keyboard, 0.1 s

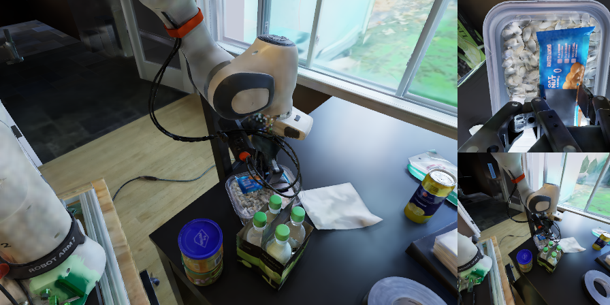R 76 504 473, -2 100 -3, -29 2 96, 39. Camera 593, -2 66 75, 100 2 0

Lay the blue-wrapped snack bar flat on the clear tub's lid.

> x39
